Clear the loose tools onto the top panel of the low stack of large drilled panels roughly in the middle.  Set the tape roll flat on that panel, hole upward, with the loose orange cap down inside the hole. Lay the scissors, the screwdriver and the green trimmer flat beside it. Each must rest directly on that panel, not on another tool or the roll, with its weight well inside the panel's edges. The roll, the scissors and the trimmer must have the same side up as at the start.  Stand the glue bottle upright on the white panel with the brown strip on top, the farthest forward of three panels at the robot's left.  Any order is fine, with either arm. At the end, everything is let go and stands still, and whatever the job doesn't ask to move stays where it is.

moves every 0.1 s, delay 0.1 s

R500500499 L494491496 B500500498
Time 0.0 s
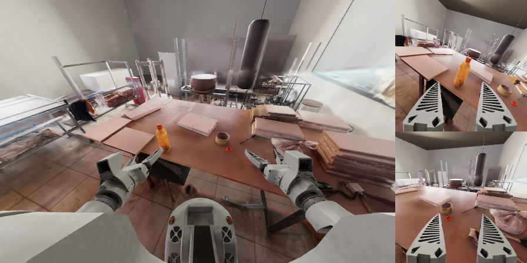C539 R572599336501534594600499500119e551561172 L443602336502534594594468510119e456560171 E500539

L488484492
L483481488e488481489
L479482485e484476487
L479484484
L479485483
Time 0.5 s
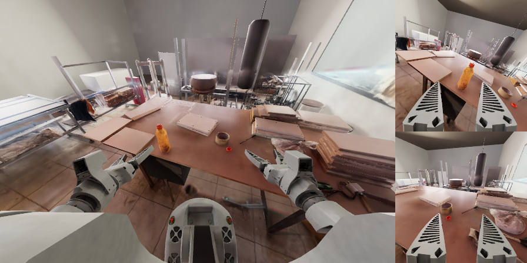C539 R572599336501534594600499500119e551561172 L433593330501534594594469510119e452552167 E500539

L477486483e491471489
L476487483e483466488
L475488483
L475489483
L475489483e484460493
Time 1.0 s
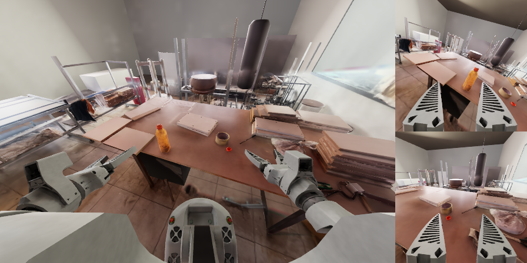C539 R572599336501534594600499500119e551561172 L421586322502534594594469510119e449539162 E500539

L474489483e481455494
L484496488
L486497490
L485494490
L483495490e494480500
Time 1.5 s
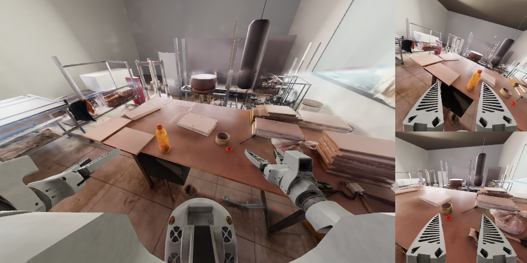C539 R572599336501534594600499500119e551561172 L411582315502534594594468510119e445526161 E500539

L489497493e493484500
L491500494
L492500495
L491500495
L493500496
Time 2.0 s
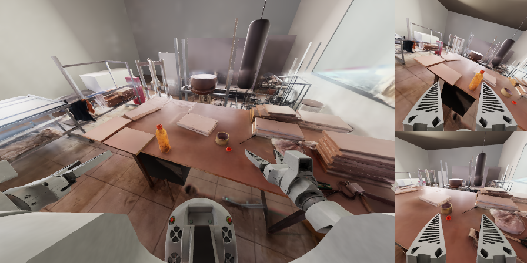C539 R572599336501534594600499500119e551561172 L407582312502535594594468510119e443521161 E500539

L493500496
L494499497
L494499497
L495499497
L496499498
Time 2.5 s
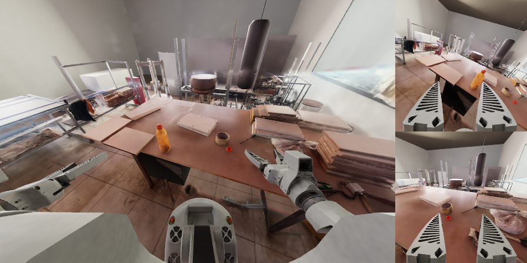C539 R572599336501534594600499500119e551561172 L404583311502535594594468510119e443521161 E500539

L498499500
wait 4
B504501495
B508501489
B511501484
B514502481
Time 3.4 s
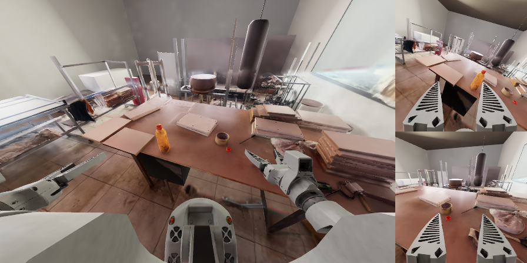C539 R572599336501534594600499499119e550561172 L404582312503534594594468509119e442521162 E500539

B516502480
B516503480
B516503480
B516504480
B516504480
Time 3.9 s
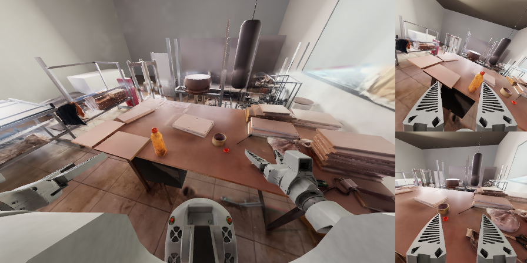C539 R571598335502534594600499499119e549559172 L402580312503534594594468509119e440519162 E500539

B516504480
B516504480
B516504480
B516505480
B516505480
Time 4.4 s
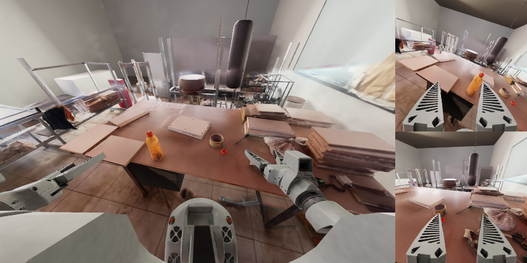C539 R576600336501534594600499499119e554561173 L408582313503534594594468509119e446521162 E500539

B516505480
B516504480
B516504480
B516504480
B516504480
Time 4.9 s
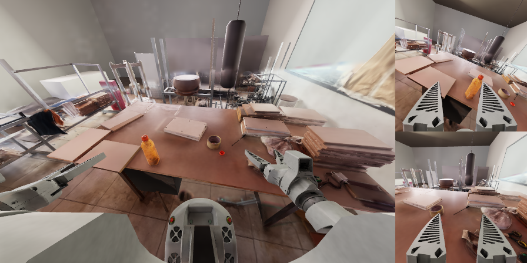C539 R577602338500534594600499500119e557564174 L408585312501534594594468510119e449523162 E500539

B516504480
B516504480
B516504480
B516504480
B516504480
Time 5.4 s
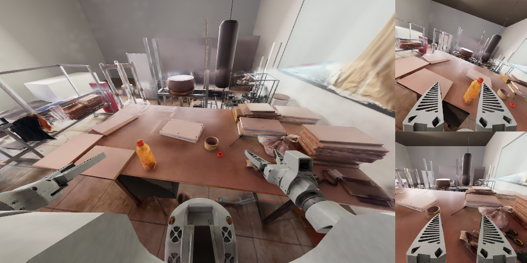C538 R576597341502534594600499498119e552559178 L407580319504534594594468508119e443518168 E500539

B516503480
B516503480
B516503480
B517503480
B517503480
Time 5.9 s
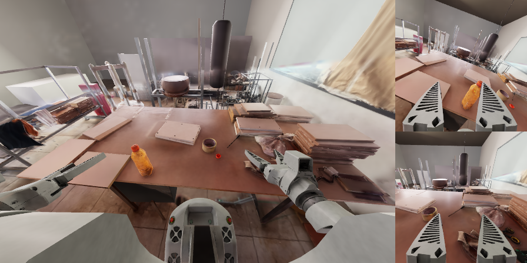C539 R572598335503534594600499497119e547559172 L403581314504534594594468507119e439519163 E500539

B517502480
B517502480
B517501480
B517501480
B517501480
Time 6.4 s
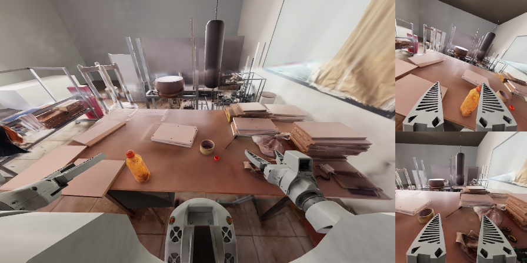C539 R573599334502534594600499498119e550561170 L404582311503534594594468508119e442521161 E500539

B517500480
B517500480
B517500480
B516501480
B517501480
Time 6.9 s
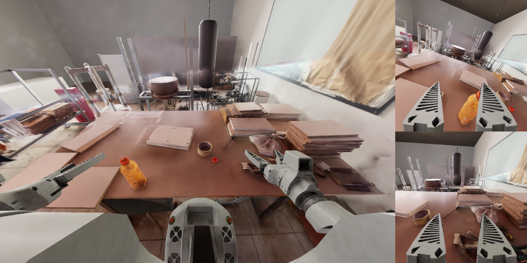C538 R573598341502534594600499499119e550559177 L404581318503534594594468509119e442519167 E500539

B517501480
B517501480
B517500480
B517500480
B513500486
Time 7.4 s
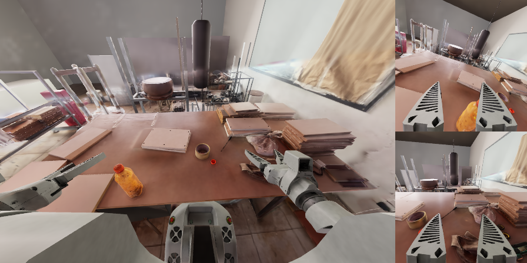C539 R570598335500534594600499500119e551560171 L402581310502534594594468510119e442519159 E500539

B509500492
B506499496
hold
hold
hold
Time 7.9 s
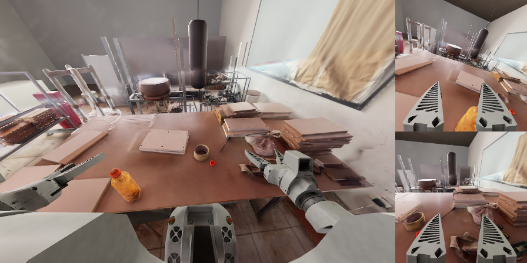C539 R571600338501534594600499499119e550562175 L403583314502534594594468509119e442522164 E500539

hold
hold
R506498501500498496460
R513496502499497492460
R521498504497494489460
R527501506496492487477
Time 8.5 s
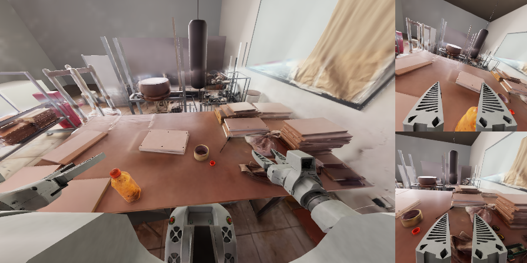C539 R577601338500537593599489504067e556565177 L403583314502534594594468509119e442522164 E500539

R521505507494490488486
R512509508492488488500
R498510508490487490500
R488511509490486491500
R478509509490485493500e561518538
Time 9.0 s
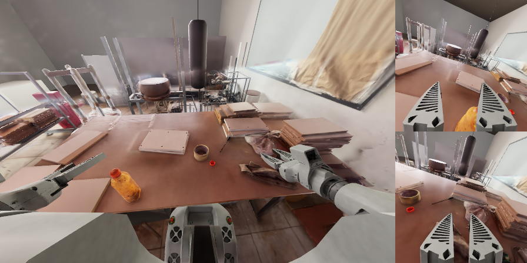C539 R582607340491552585592473527051e577577188 L403583314502534594594468510119e442522164 E500539

R472510508490485494500
R469509507490486494500
R467508507491486496500
R465506507492486497500
R467507507492487498500
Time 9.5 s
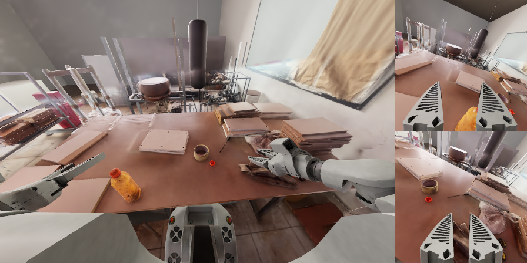C539 R566613342476567570581474553051e600583210 L403583314502534594594468510119e442522164 E500539

R467506507493488498500
R468505507494488499500
R468504507494488500500e523493552
R469505507494488500500e523488552
R472505509494489500500
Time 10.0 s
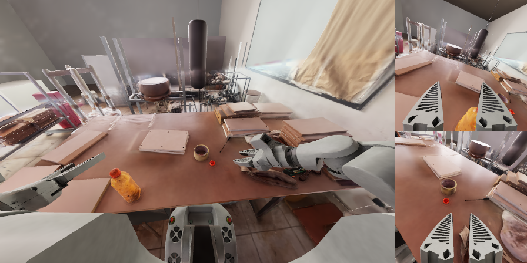C539 R548619342462576552567484573051e612583234 L403583314502534594594468510119e442522164 E500539

R473505509495489501500
R486500511498494500500
R485499508498494501500
R482502505497492502500e511485521
R483501506498493502500e514481520
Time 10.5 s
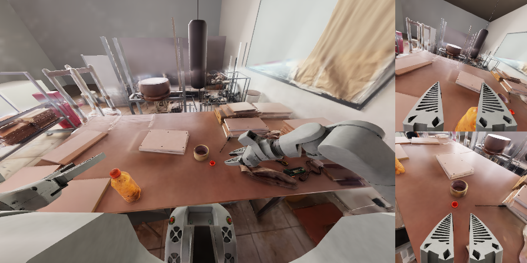C539 R537623342453580538556493583051e617579250 L403583314502534594594468510119e442522164 E500539

R489500508499495501500
R491500507499495502500
R491500506499495502500
R493501505499496502500
R495499506500496502500e509485508
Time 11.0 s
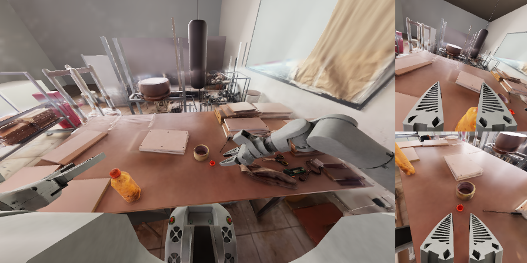C539 R532625343448580531549498587051e621573256 L403583314502534594594468510119e442522164 E500539

R495500506500496501500e509485508
R495500505499496501500
R494498506499497502500
R496497505
R498497505
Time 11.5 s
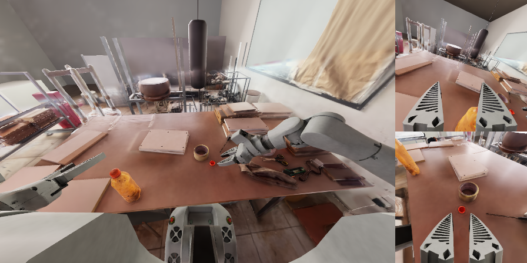C539 R530626344445579526544502590051e623569259 L403583314502534594594468510119e442522164 E500539

R499498503
R499498503
R499498503
R499498503
R499498502
hold
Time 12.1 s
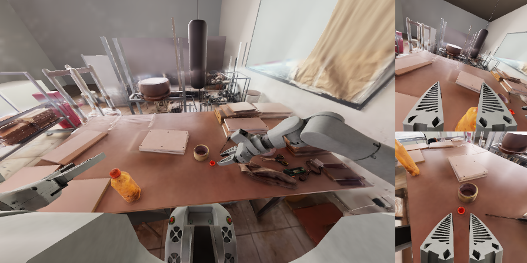C539 R530626345445579526544501590051e622570259 L403583314502534594594468510119e442522164 E500539

hold
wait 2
R493509503
R487518507
R483519511
R483518513
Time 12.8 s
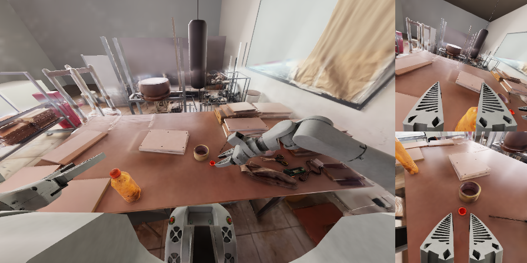C539 R526633346445579525544502590051e620573261 L403583314502534594594468510119e442522164 E500539

R484516512
R486513511
R489509509
R492508507e497502506
R496504504501500500460e500498504
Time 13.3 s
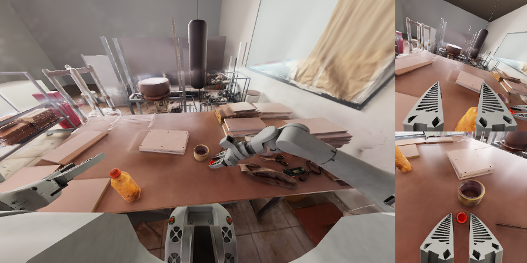C539 R519641349445579526544501590051e615578264 L403583314502534594594468510119e442522164 E500539

R499499503501500500460
R499499500500500500467
R499500499500500500473
R499500499500500500473
R499500498499500500473
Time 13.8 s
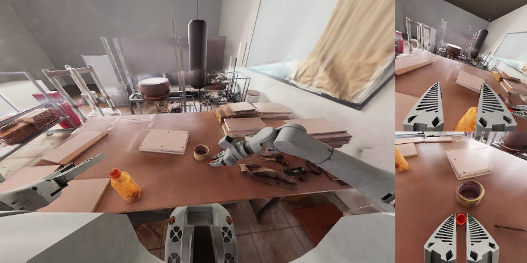C539 R519640351445579527544500590029e615577265 L403583314502534594594468510119e442522164 E500539

R499494498
R500488499
R501481500
R501478500
R501477500
